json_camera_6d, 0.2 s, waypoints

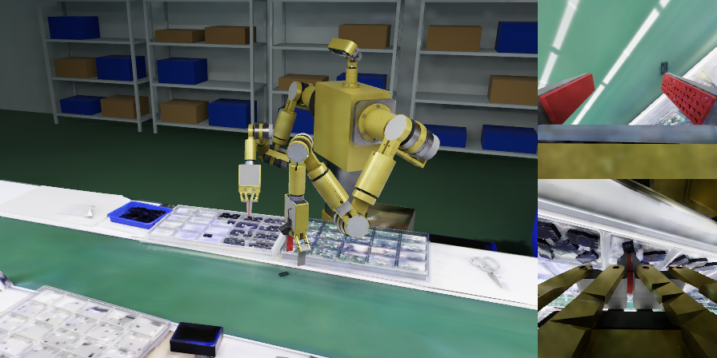R -81 140 2031, -1 99 -17, 100 1 -2, 0. L 82 246 1534, 0 94 35, -34 -33 88, 83. Camera 870, 0 -94 -34
{"right": {"position": [-0.081, 0.140, 2.031], "rotation": [0.022, 0.168, 0.986, 1.000, 0.011, -0.025], "gripper": 0.000}, "left": {"position": [0.082, 0.246, 1.534], "rotation": [-0.940, 0.118, -0.321, -0.342, -0.331, 0.879], "gripper": 0.083}}

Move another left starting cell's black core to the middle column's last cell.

{"right": {"position": [-0.083, 0.141, 2.033], "rotation": [0.140, 0.157, 0.978, 0.988, 0.046, -0.149], "gripper": 0.000}, "left": {"position": [0.082, 0.246, 1.534], "rotation": [-0.940, 0.118, -0.320, -0.341, -0.330, 0.880], "gripper": 0.083}}
